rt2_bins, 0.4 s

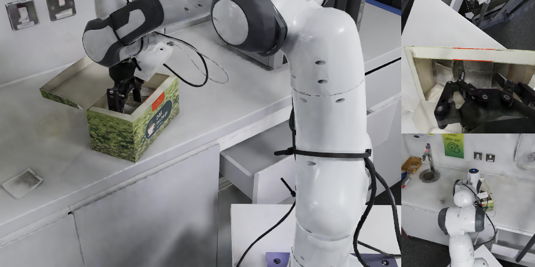R 407 428 77, 5 -3 -100, -94 34 -5, 87. Camera -651 217 784, 81 2 -59, 3 -100 0

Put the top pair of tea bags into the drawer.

0 130 128 121 131 137 129 2
